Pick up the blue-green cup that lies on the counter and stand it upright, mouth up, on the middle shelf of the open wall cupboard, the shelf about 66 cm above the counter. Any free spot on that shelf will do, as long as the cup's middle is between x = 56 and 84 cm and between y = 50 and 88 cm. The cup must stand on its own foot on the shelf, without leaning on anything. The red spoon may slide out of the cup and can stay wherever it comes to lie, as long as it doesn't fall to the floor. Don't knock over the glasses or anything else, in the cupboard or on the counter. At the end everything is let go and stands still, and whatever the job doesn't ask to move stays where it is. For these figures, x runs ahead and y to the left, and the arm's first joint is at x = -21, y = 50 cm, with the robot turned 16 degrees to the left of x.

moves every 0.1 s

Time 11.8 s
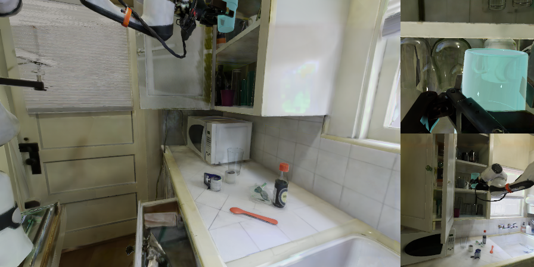C511 R531417434595512530470501595071e386436345

R554499522
R550499522
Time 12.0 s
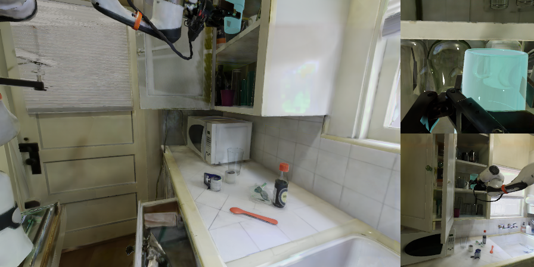C511 R537417436595512530470501595071e393438347

R545501520
R540503519
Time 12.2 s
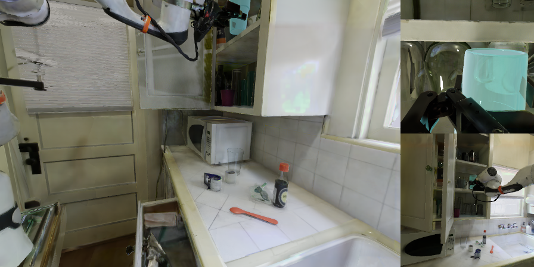C511 R543418437595512530470501595071e398441349

R529507516
R520510514
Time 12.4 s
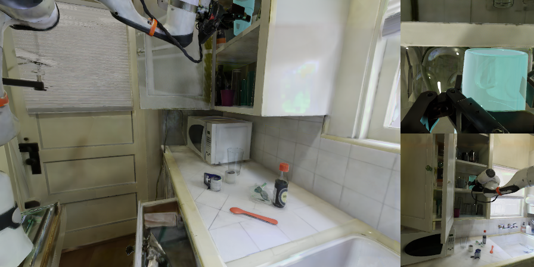C511 R547419438595512530470501595071e402442351

R512507512
R507503510
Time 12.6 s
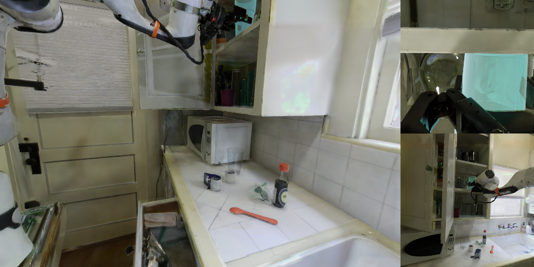C511 R548420439595512530470500595071e403443351

R505502509
R504502508
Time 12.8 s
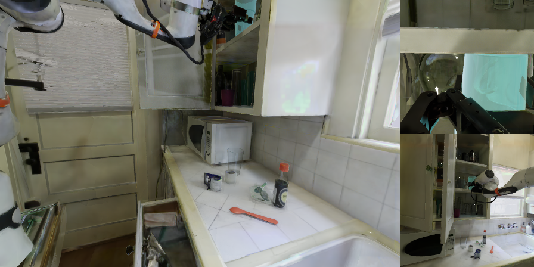C511 R548420439595512530469500595071e404443352

R504502507
R504502506
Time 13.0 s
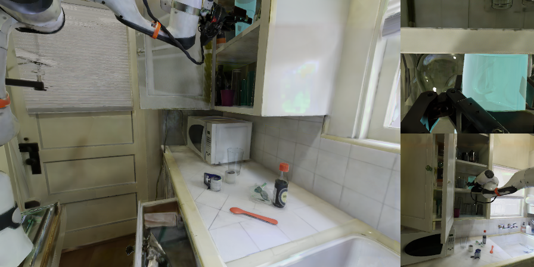C511 R549420440594512531469500595071e404444352

R504502504
R503502502
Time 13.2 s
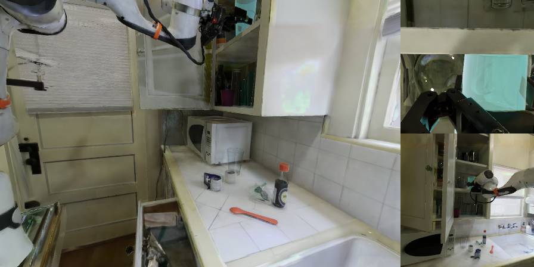C511 R549420441594512530469500595071e405444353

R502502501
R501502500
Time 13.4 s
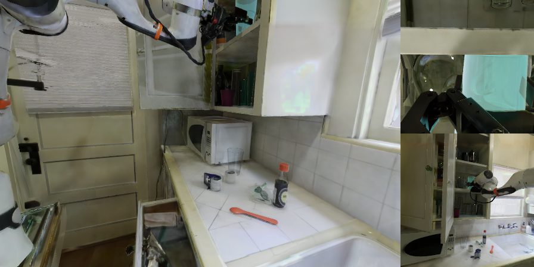C511 R550420441595512530469500595071e405444353

R500502499
R499502499
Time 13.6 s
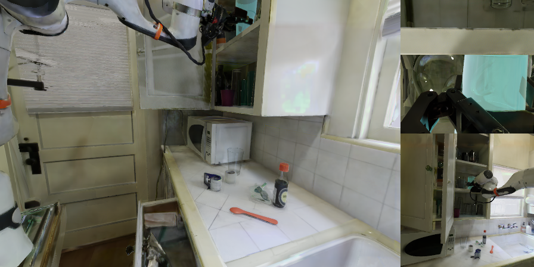C511 R550420441595512530469500595071e405444353

R499502499
R499502499
